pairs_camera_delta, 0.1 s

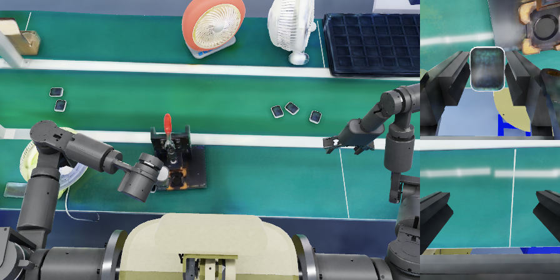R 427 37 1179, -1 37 93, 100 3 0, 78. L -190 137 1171, -16 26 95, 98 17 12, 36. Camera 1236, 1 -39 -92

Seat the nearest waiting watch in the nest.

R: position x=+0 y=+0 z=+0 | L: position x=+51 y=-3 z=+20 rotation rx=+5.5 ry=+3.3 rz=-7.7 grip=-10
